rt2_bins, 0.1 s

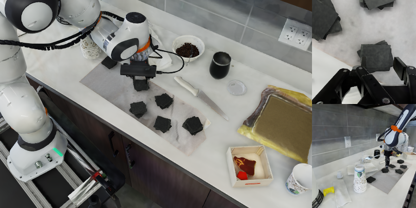R 455 -34 52, 1 0 -100, -66 75 -1, 47. Camera -50 -661 1043, 39 41 -82, 72 -69 0

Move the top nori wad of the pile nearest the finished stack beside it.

0 128 128 126 128 128 128 158
